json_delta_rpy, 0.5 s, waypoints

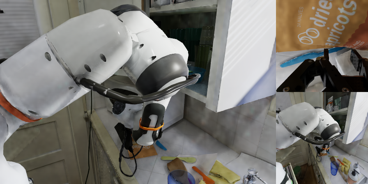R 627 170 41, 63 13 -77, 27 89 37, 45. Camera 15 -377 605, 66 66 -36, 70 -71 -2

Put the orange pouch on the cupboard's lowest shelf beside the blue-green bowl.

{"arm": {"position": {"x": -48.0, "y": 26.4, "z": 0.5}, "rotation": {"roll": -2.0, "pitch": -0.8, "yaw": 3.4}, "grip": 0.50}}
